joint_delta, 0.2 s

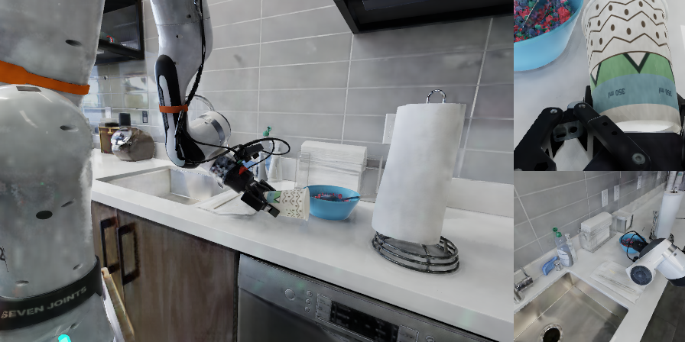R joints 4 12 23 -141 -82 116 -30, 490 38 211, 46 -73 -51, -85 -53 -2, 67. Camera 19 -429 460, 62 75 -21, 78 -63 3

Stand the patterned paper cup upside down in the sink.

R498446503486543509445499
